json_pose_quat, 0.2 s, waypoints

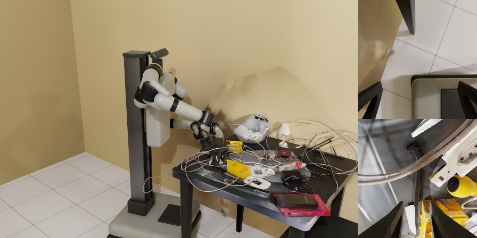R 469 -272 54, 13 6 -99, 49 87 11, 31. L 311 201 -184, 43 0 -90, 0 -100 0, 89. Base. Camera 809 -1817 844, -32 88 -34, 94 34 0
{"right": {"position": [0.469, -0.272, 0.054], "rotation": [0.056, 0.255, 0.964, 0.044], "gripper": 0.031}, "left": {"position": [0.311, 0.201, -0.184], "rotation": [0.000, -0.975, 0.002, -0.223], "gripper": 0.089}, "base": [0.000, 0.000, 0.000]}

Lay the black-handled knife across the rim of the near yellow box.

{"right": {"position": [0.469, -0.275, 0.049], "rotation": [0.058, 0.253, 0.965, 0.044], "gripper": 0.032}}
